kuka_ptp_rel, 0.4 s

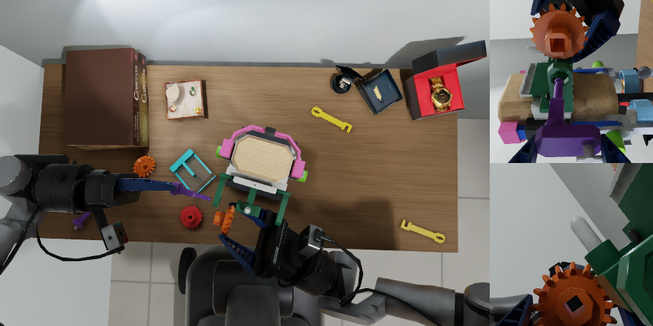R joints -22 -43 87 -100 133 62 97, 224 51 254, 49 76 42, 81 -22 -54, 60. L joints -14 61 -30 -81 158 81 -61, 286 160 248, -1 -100 1, 2 -1 -100, 41. Camera 292 5 858, 6 4 -100, 1 -100 -4

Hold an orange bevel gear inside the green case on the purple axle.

R: PTP_REL {A1 -0.53, A2 -0.11, A3 -0.24, A4 0.15, A5 -0.35, A6 -0.10, A7 0.46}
R: GRIP(46.2)
L: GRIP(28.4)
